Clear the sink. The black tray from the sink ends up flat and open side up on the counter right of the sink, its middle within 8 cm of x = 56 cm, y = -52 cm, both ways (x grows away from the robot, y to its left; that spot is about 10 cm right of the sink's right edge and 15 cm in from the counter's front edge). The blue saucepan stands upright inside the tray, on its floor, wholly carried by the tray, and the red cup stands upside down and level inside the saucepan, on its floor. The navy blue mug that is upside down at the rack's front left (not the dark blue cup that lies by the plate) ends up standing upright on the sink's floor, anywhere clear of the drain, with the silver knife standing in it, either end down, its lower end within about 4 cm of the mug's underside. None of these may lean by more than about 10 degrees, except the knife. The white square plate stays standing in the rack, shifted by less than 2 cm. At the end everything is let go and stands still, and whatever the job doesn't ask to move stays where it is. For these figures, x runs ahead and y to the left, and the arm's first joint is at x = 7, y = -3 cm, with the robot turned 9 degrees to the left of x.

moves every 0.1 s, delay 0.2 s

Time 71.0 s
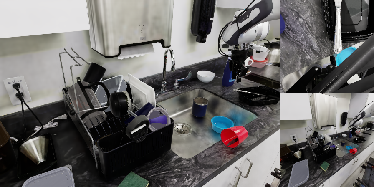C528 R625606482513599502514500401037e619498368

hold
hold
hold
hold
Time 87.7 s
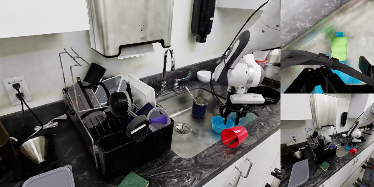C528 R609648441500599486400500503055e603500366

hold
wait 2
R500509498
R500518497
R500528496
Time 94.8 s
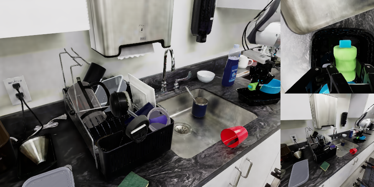C528 R647613473488599500480498598037e616500369

R497488503498503501490
R498489501497503501490
R499491501498502500490
R500495500
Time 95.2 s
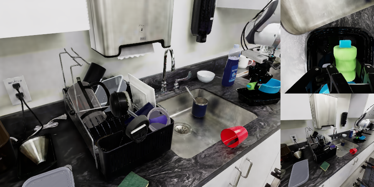C528 R646613476487599500482498598037e617502371

R501498499
R502501497
R502501497
R502501498
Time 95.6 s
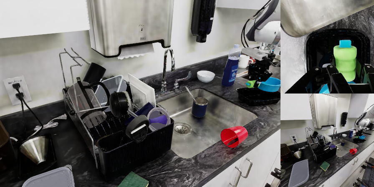C528 R645611476486599499484499599037e617502371

R502501498
R501501498
hold
hold
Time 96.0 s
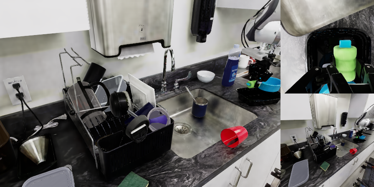C528 R646611476487599498483499599037e617502371

hold
hold
hold
hold
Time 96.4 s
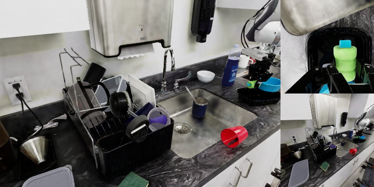C528 R646611476488599498483500599037e617502371

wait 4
R499509500
R499518500
R499527501
R499532503501499500490
R498530504
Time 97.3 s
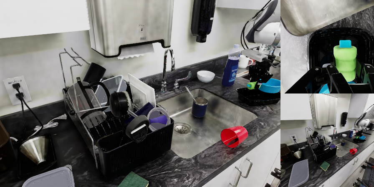C528 R646613475488599497483501599037e616503371

R497526506
R497521506502499501490
R497516507503499502490
R497513508503499502490
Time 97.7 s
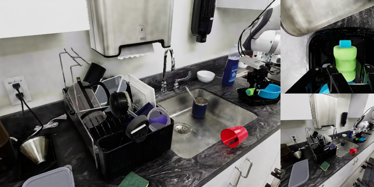C528 R646622473491599496483503598037e616506373

R497511508503499503490
R497511507503499503490
R497512507503499503490
R497512508503499503490
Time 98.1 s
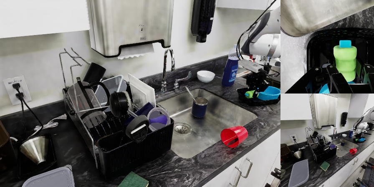C528 R646625473492600495483503598037e615508374

R497510508503499503490
R497507508503499504490
R497504508503499504490
R497503508503499504490
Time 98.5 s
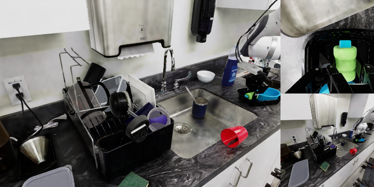C528 R646628473492600495482503598037e615509374

R497502509503499504490
R497502509503499504490
R499502508503499503514
R500502506502499502512
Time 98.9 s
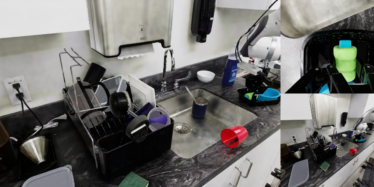C528 R646628474491600496483503598037e615509374

R500502504501499501512
R499502502500499501505
R499501501
hold
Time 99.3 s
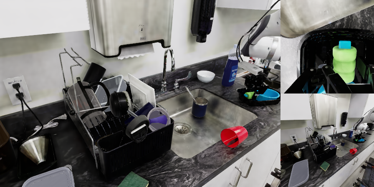C528 R646628475489599498482500598049e616510375

hold
hold
hold
hold
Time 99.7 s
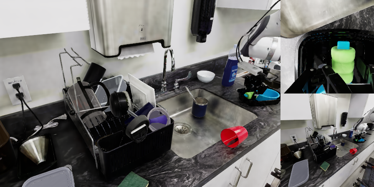C528 R646629476489599498481500598049e617510375

hold
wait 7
R501485499
R502471500
R497462490498499502535
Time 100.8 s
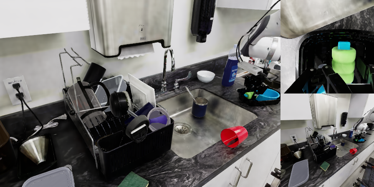C528 R646629475488599498481500598049e617510375

R490458479497498504535
R476469457493495509531
R466483437490493512522
R456495420488491516513
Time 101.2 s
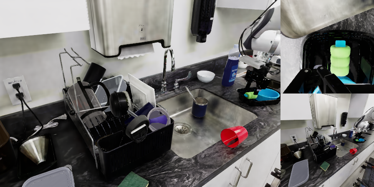C528 R644620475485599496481501598066e617506373

R448501411487490518500
R444501408487490520500
R443500407487490521500
R444498408488491522500
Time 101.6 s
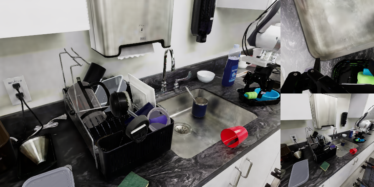C528 R633619455471594481471510595084e618498368

R445497409488491522500
R446497410488491522500
R448498412487491522500
R456498425489493519500
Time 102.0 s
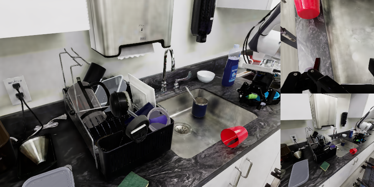C528 R617620430455581464458516589084e618492363

R464499437490494516500
R478498459494497510500
R488497476497499505500
R495496488
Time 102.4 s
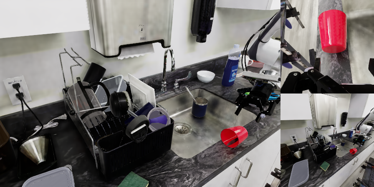C528 R605620410444566449446518582084e619491362

R498496492
R498496493
R499497493
R499497494
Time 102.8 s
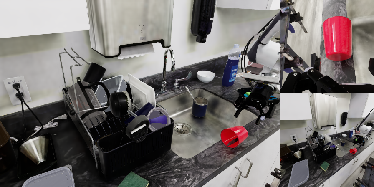C528 R603620407443563448445518581084e619491362

R499499495
R500500498
hold
R501503502
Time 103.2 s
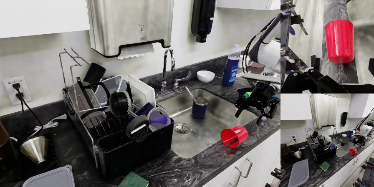C528 R603619405442562448445517582084e619489361

R501503502
R500503502
R500502501
hold
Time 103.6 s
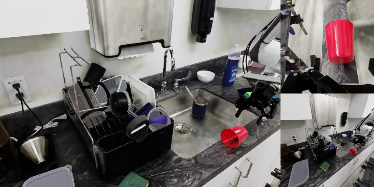C528 R603619405442563448445517582084e620489360

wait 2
R494512496
R488520492
R487522491
R485523489
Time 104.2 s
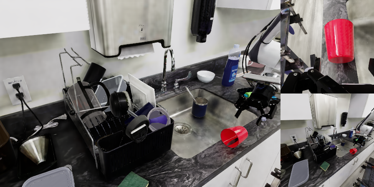C528 R602620405442564449446517582084e619489360

R487521490
R488518491
R489515492
R491513493
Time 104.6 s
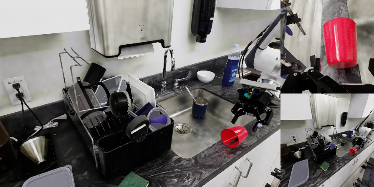C528 R598625402442563449447518583084e618490361

R492512494
R493511495
R494511495
R494511495
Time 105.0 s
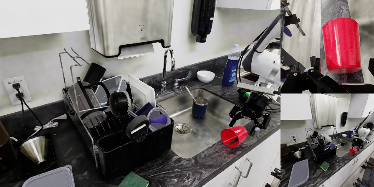C528 R595628399442563448447519583084e617490361

R495510496502498501500
R496509497502498501500
R497507498502497501500
R498506499502497502500
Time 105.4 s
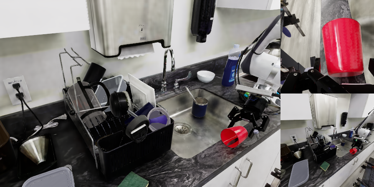C528 R594630398442563449448519583084e617491362

R499505500502497502500
R500505500501498502500
R500505500
R500505500501498501460
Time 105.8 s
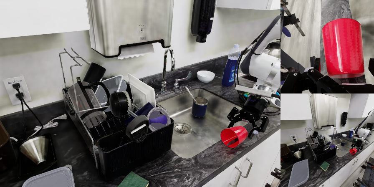C528 R594630398443564449447519583084e616491362

R500504501501499501460
R501502502501499500460
R501500503500500500460
R501500503500500499460
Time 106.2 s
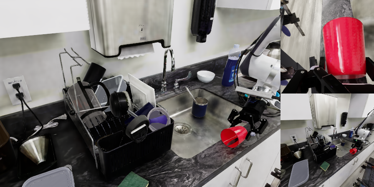C528 R593631397442563448446517582066e616491362

R501500502500500500460
R501500501500500500460
hold
hold
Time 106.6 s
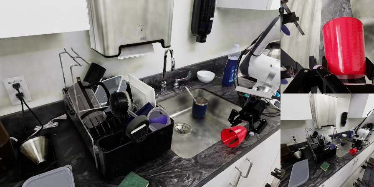C528 R593631398443564449445517582062e615491362

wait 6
R501486501500500499490
R503471502
R514461513504500493490
R525453522507500487490
R540453535512500478490
R550457544515501472490
R555462549518501469490
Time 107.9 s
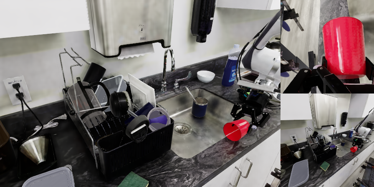C528 R599625404447569452446516583062e616488359

R557466550518502468490
R557469551519502468490
R558471551519502468490
R558471552519502469490
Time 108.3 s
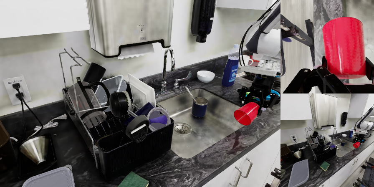C528 R616615420470590467451516586062e615481350

R557471553519502469490
R557471554519502469490
R557471555520502469490
R557473556520501469490
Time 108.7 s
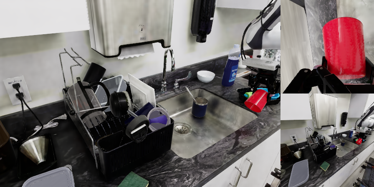C528 R634608437501599486456513589062e614478347

R558476558520501469490
R556485561520501469490
R554493564520501469490
R548506567519500469490
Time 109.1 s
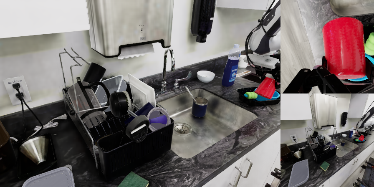C528 R652600454531595506460507592062e610480348

R544515569519500469490
R534520561516499473490
R526521552513499477490
R515514536508499485490
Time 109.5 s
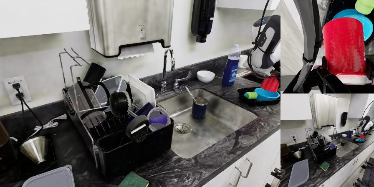C528 R667600471555580523462500593062e600491358

R508506523505499491490
R504498514504499495490
R502493507503499498490
R501493504
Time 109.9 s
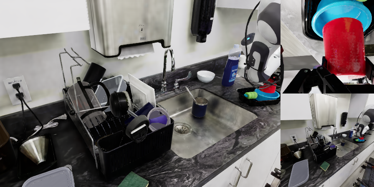C528 R671606480567569528462499592062e592506366

R500496501
hold
hold
R499500498
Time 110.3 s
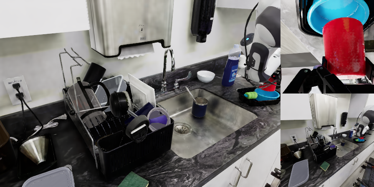C528 R672604482568567530461498592062e591508367

R499501497
R499501497
R499501497
R499501497
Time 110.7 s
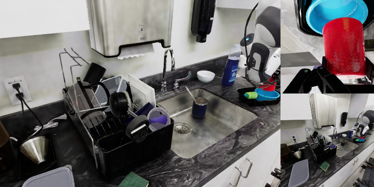C528 R672604482568566531461498592062e591508367

R499500498
hold
hold
hold
hold
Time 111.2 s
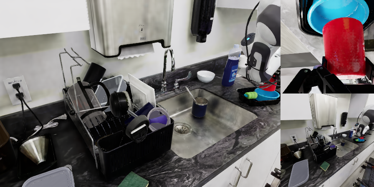C528 R672604482568567531461497592062e592507366

hold
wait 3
R504513498500500499490
R505522496500500498490
R505523497
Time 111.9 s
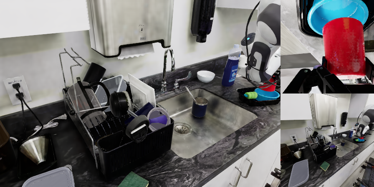C528 R671604481567567530461497592062e592507366

R505526499501500497490
R504525502501500497490
R504523504502500497490
R504520505502500498490
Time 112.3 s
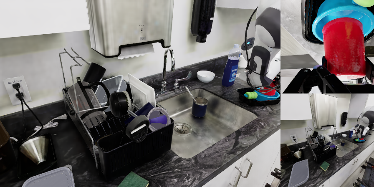C528 R672610479567568530461499592062e591509367

R504516506502500498490
R504513507502501498490
R503512508502501498490
R503512509502501498490
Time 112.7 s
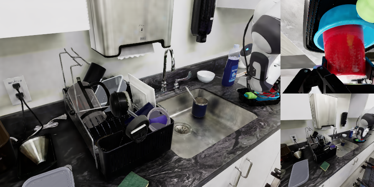C528 R672616478567568530460499592062e590512369

R503512509503501498490
R504510509503500498490
R504508509503500498490
R504505509502500498490
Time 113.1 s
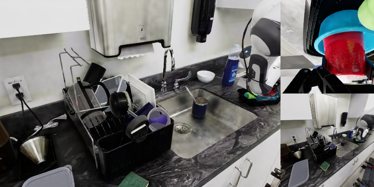C528 R672618478568568529461499592062e590514369

R504503509502501498490
R503502509502501498490
R503503509
R503503507
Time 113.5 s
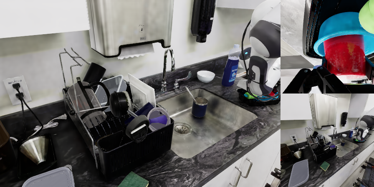C528 R672619478568567530460499592062e590515370

R503503505501501499515
R503501503501501499515
R502501500501501499515
R501500499500501500508
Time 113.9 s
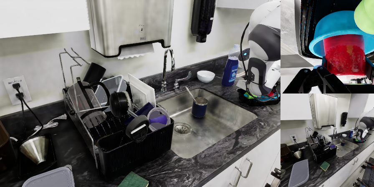C528 R672620481568566531460498592066e590517371

hold
R500497499
R500497499
R500497498
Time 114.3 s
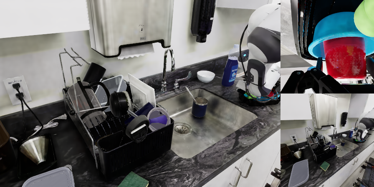C528 R673621481569566531461498592077e590518371

R499498498
R498499498
R498499498
R498499498
R498499498
R498499498
R499499498
R499499498
R500499498
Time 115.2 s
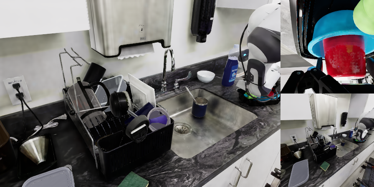C528 R673620481569566531461498592077e590518371

R500499498
hold
hold
R500501498
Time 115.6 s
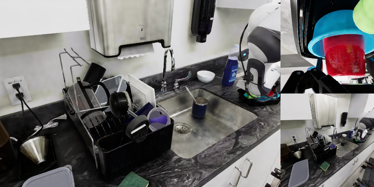C528 R673620481569566530461498592077e590518371

R500501498
hold
hold
hold
hold
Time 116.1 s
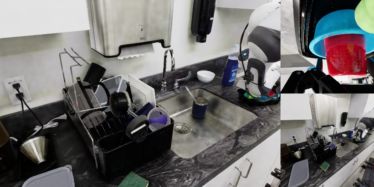C528 R673620480569566530461498592077e590517371

hold
R495491499
R492482497
R486466494
R482453490
R481450488
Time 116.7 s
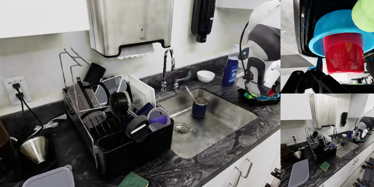C528 R671618480568566531461498592077e589515369

R481452487
R486464488
R492474490
R498485494
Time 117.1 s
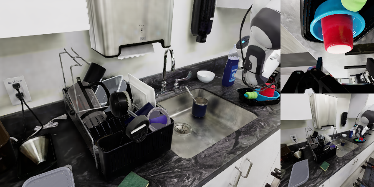C528 R665604479568566531461497592077e586507363

R503491497
R505494499
R505494501500499497500
R504494502501499497500
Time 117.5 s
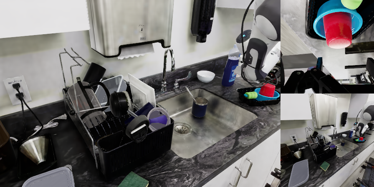C528 R663600476567568530461497592077e586502360

R503494502
R502496502
R500498502
hold
